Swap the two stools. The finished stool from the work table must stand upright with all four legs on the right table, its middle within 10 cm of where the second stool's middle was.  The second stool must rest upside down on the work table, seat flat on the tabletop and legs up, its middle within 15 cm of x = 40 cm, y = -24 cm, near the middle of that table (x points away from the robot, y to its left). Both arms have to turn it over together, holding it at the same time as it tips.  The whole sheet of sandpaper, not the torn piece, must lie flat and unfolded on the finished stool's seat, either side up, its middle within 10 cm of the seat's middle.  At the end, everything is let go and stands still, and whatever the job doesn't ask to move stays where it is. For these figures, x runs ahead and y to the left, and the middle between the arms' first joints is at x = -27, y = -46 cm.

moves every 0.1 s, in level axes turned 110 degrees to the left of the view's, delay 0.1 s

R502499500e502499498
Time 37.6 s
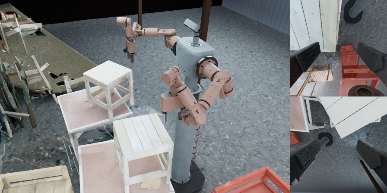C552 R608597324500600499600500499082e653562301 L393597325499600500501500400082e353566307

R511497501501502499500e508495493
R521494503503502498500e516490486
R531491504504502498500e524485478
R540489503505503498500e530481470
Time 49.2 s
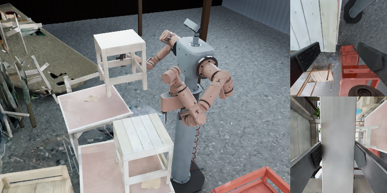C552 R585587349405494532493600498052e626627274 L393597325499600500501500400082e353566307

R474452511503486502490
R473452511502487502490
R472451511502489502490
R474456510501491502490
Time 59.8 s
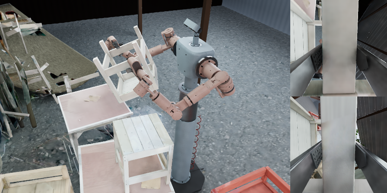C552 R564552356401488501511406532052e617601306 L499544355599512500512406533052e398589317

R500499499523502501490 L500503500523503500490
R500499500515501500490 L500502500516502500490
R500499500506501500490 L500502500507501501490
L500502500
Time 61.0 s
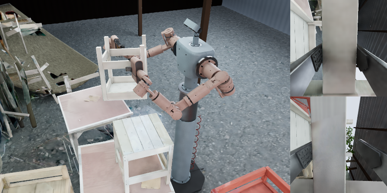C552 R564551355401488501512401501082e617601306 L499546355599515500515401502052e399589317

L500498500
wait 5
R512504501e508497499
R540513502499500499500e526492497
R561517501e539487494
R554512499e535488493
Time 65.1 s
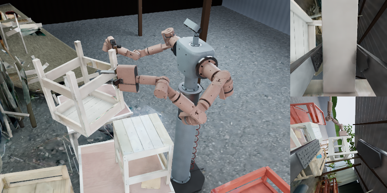C552 R579558359401486502514403518082e626599305 L428522416559508580503400508052e353564307

R473518515478499501500e485512498
R470521516476499502500e482514497
R467523516474499502500e481515497
R464526516472499502500e480515496
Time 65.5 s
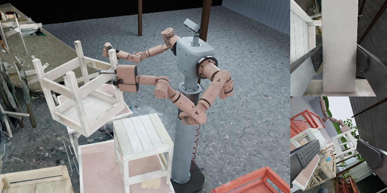C552 R568566366401485506516415550082e620604304 L428522416559508580503400508052e353564307

R461528515471498502500e479515495
R458530514470498502500e477515494
R456532513468498502500e476516493
R454534511467498503500e475517491
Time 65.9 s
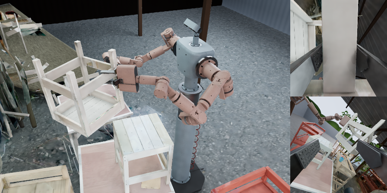C552 R552577372402486510516445582082e611610302 L428522416559508580503400508052e353564307

R453535509467499503500e474517490
R452536506467499502500e474516488
R451536503467498503500e474515488
R450535501467498503500e474514487
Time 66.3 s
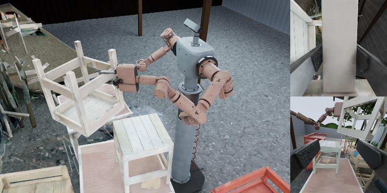C552 R533591376402488515516492598082e601616298 L428522416559508580503400508052e353564307

R449535499467499503500e473514486
R449535496467499503500e473514484
R450534493468499503500e474513483
R451531491469500503500e474511483
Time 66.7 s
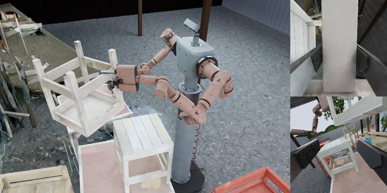C552 R512606376402491518513541590082e590621292 L428522416559508580503400508052e353564307

R452530489470500504500e475510482
R454528487471500504500e476509483
R456526487472500503500e477507484
R458523486474500503500e478506484
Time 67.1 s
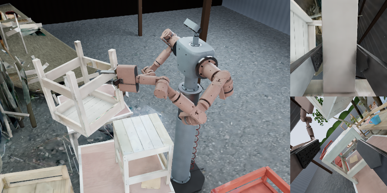C552 R494618373402495522510577563082e581626285 L428522416559508580503400508052e353564307

R461520485475500504500e479505484
R463518485477500504500e481504485
R466516485479500503500e482503485
R470514486481501503500e484503486
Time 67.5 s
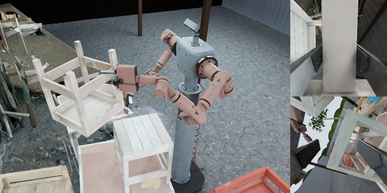C552 R478626367403498523506595532082e573627279 L428522416559508580503400508052e353564307

R473512487484501503500e486503486
R476510488486500502500e488502489
R481507490488500502500e490501491
R485505492490501501500e492501492
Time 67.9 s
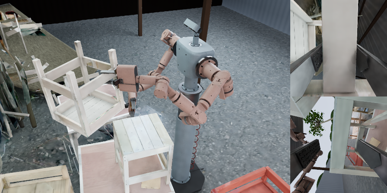C552 R467630362403500524502600507082e567628274 L428522416559508580503400508052e353564307

R489505494493501501500e494501493
R493503496497500501500e496500496
R498501498e499500499
hold
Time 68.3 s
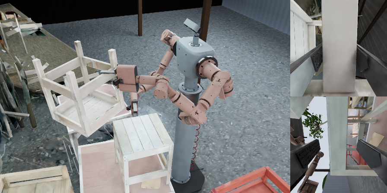C552 R464632360403501524501600500082e565628273 L428522416559508580503400508052e353564307

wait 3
R494500500
R488499500
R485498500
R485498500
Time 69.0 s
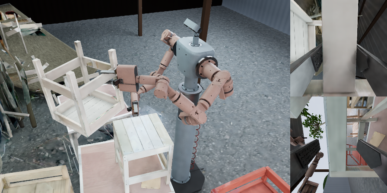C552 R461633360403501525501600499082e563628273 L428522416559508580503400508052e353564307

R485498500
R489498500e502500503
R489498501e503499505
R488500502
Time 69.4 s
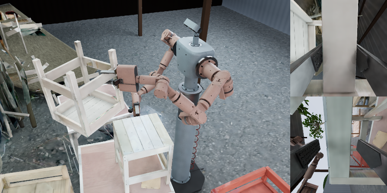C552 R455632359403500524500600499082e561626274 L428522416559508580503400508052e353564307

R487501504
R486500504
R485498503
R485498504
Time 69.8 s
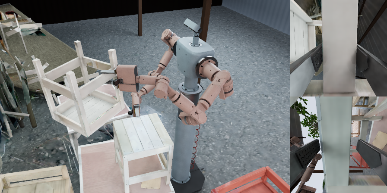C552 R450633361403501524501600499082e559623277 L428522416559508580503400508052e353564307

R486498504
R487498503e497494508
R490499503e499496506
R495500501500500499460
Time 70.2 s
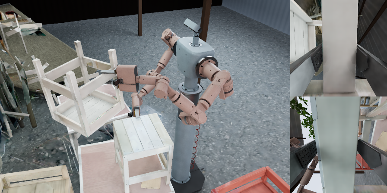C552 R445632363403501524501600499082e557620280 L428522416559508580503400508052e353564307

R499500501499501499460
R500499500500500500460
R500500500500500500460
R500501500500500500460
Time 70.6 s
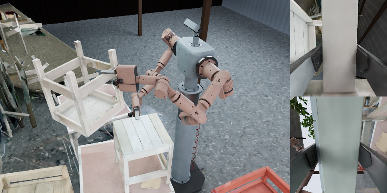C552 R445632363403501525501600500063e557620281 L428522416559508580503400508052e353564307

R500493500
R500484500
R500477500
R500472499
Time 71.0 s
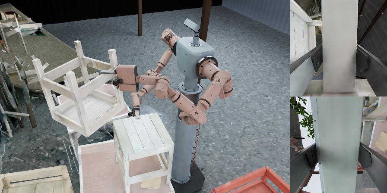C552 R444630363403503525503600499063e557620280 L428522416559508580503400508052e353564307

R500479500
R500489501
R500495501
R500495500
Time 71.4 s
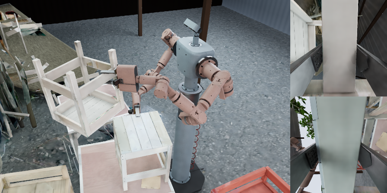C552 R444626362403504525504600499063e558621280 L428522416559508580503400508052e353564307

R500494500
R500494501
R500496501
R500497500
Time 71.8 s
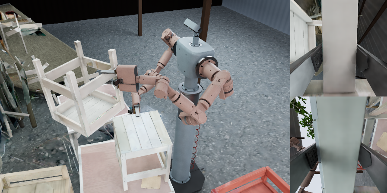C552 R444625363403503525503600499063e558621280 L428522416559508580503400508052e353564307

hold
hold
hold
hold
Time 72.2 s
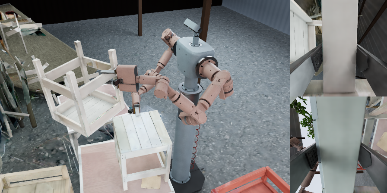C552 R444625363403503525503600499063e559621280 L428522416559508580503400508052e353564307

R506501504500501500490e503502500
R523501513500503501490e513508499
R548502523500506503490e527515498
R572504531500509504490e541522495
R591506531500511504490e553526490
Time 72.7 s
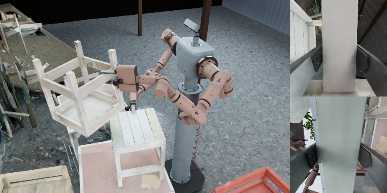C552 R457624369405500530499600499063e566625279 L428522416559508580503400508052e353564307

R605505523501511503490e564528484
R612503509502509502490e574526477
R613500493503507501490e580522470
R607497476503505500490e584515463
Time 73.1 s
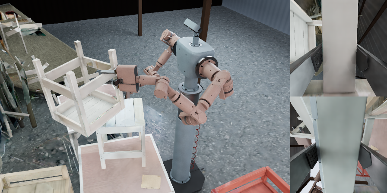C552 R499623375410494543494600502063e592635272 L428522416559508580503400508052e353564307

R595494459503501498490e585506457
R580491445502498497490e584497454
R564489435500495496490e579488453
R549490430499492495490e572480455
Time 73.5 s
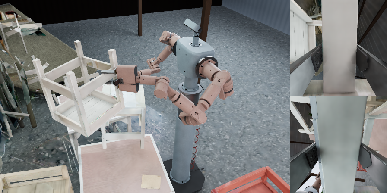C552 R537617353409494541496600505063e628635253 L428522416559508580503400508052e353564307

R535491429498491495490e563475458
R525492434497491495490e553472463
R517494443496492496490e543473470
R511496456497494497490e530478478
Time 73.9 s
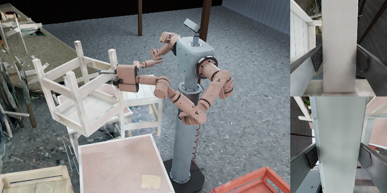C552 R546613328404499529500600502063e648627240 L428522416559508580503400508052e353564307

R506498474498496498490e517486487
R503501491e507494496
R502501500
R501500502
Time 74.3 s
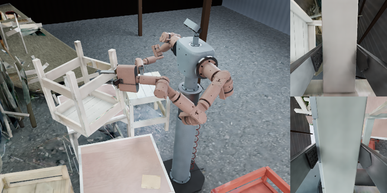C552 R548612319403502524502600500063e655622235 L428522416559508580503400508052e353564307

R501500502
R501500502
hold
hold
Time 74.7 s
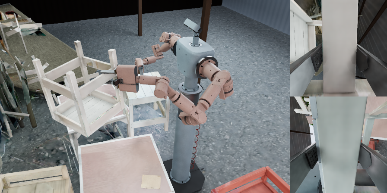C552 R548612319403502524502600499063e655622235 L428522416559508580503400508052e353565307

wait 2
L501503501e500502500
L503514504e502510500
L506530508e504521499
L510547512500499501490e506532498
L512561512e507541495
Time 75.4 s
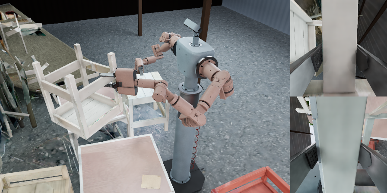C552 R548612319403502524502600499063e655622235 L430530418559508581504400507052e354571306

L513573510e508550490
L514583506500499498490e510557484
L515590500e511562477
L515596492499498499490e513563470
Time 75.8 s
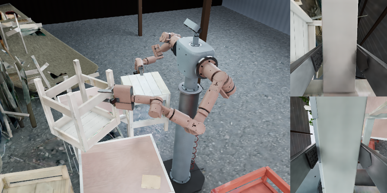C552 R548612319403502524502600499063e655622235 L435559421557506582504400505052e357590301

L514599485499497498490e513563463
L512597476500497498490e514562454
L509594467500496498490e514559447
L507590460499495498490e514553441
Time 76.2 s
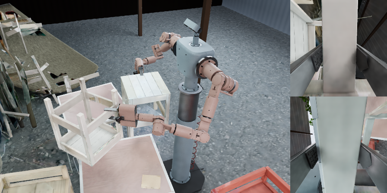C552 R548612319403502524502600499063e655622235 L440601412553504585502400504052e363617282

L504583454499495499490e514546437
L502574449499494499490e514539435
L499565448499493498490e513531435
L498556448500494500490e512523438
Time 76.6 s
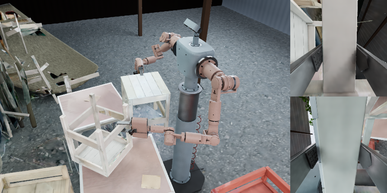C552 R548612319403502524502600499063e655622235 L441627395547503588500400504052e368632261

L497547451500494501490e509515443
L495537456499495499490e508510450
L497528463498496498490e507506458
L498519472499497501490e506503469
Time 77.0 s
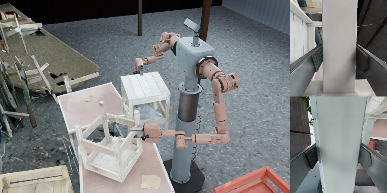C552 R548612319403502524502600499063e655622235 L438644377539503592500400504052e372638240

L499511483e504502481
L501504492e501500492
L503501497
L503500499
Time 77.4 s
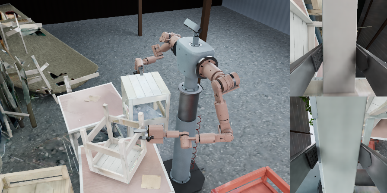C552 R548612319403502524502600499063e655622235 L437648371537504593500400504052e373638233

L502499499
L502500498
L502499499
hold
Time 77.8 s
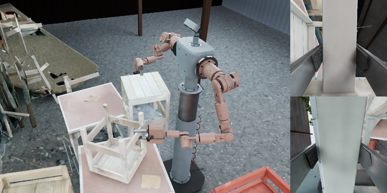C552 R548612319403502524502600499063e655622235 L438648371537504593501400504052e373638233

hold
L501508500e499500503
L502524501e493498510
L501536500e488496515
L500530499e489496514
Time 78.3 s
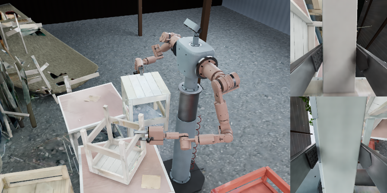C552 R548612319403502524502600499063e655622235 L438653371537501593501400501052e371638235

L499516499e495498507
L500508499
L501506499
L501507499
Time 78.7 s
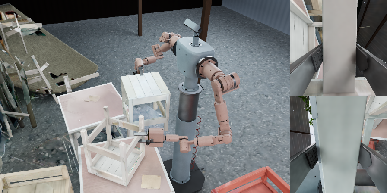C552 R548612319403502524502600499063e655622235 L437655371536500593499400500052e369637238

L500506499
L500506499
L501504499
L501503499
L500503500
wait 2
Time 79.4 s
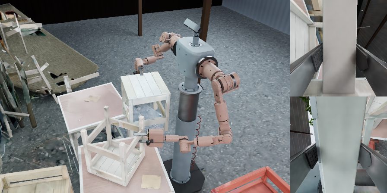C552 R548612319403502524502600499063e655622235 L437655372536500593500400500052e369637238

L501501499500500500530
L501501499500500500530
L500501500500500500520
hold
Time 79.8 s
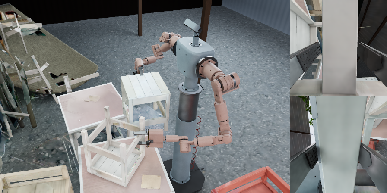C552 R548612319403502524502600499063e655622235 L437656371536501593500400501081e369637237

hold
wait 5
L495501488e495498489
L484501463e483492467
L477502443e473485452
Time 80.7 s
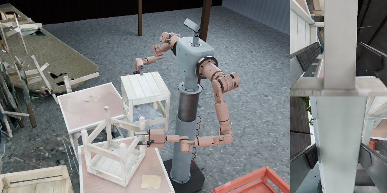C552 R548612319403502524502600499063e655622235 L436656368537501593500400501081e368636235

L482502450e476484460
L492502475e489491481
L498502494
hold
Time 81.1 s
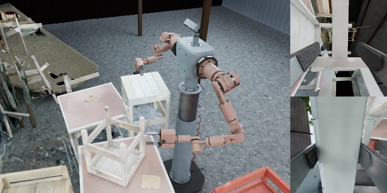C552 R548612319403502524502600499063e655622235 L430657353537501593500400501081e361632222

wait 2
L498501499e498499500
L493506498498500500500e493496499
L486513495495500501500e487492498
L478520492493500501500e480487497
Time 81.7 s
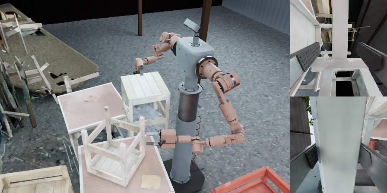C552 R548612319403502524502600499063e655622235 L428658352537503593500400503081e359631222

L470526489490500502500e474482496
L463529486489500503500e468476497
L457532483487500503500e464471499
L452534481485499503500e462466501
